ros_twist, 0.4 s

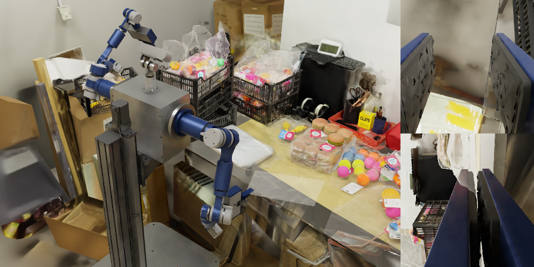R 402 -308 15, 99 -13 1, 0 -1 -100, 1. L 665 587 453, 56 2 -83, 5 -100 1, 30. Base. Camera -1250 -1322 1595, 65 53 -54, 63 -78 0

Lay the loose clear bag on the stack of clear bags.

right_twist: {linear: {x: 0.017, y: 0.059, z: 0.112}, angular: {x: -0.01, y: 0.01, z: 0.01}}
right_gripper: {position: 0.000}
left_twist: {linear: {x: 0.000, y: 0.000, z: 0.000}, angular: {x: 0.00, y: 0.00, z: 0.00}}
left_gripper: {position: 0.030}
cmd_vel: {linear: {x: 0.001, y: 0.001}, angular: {z: 0.000}}
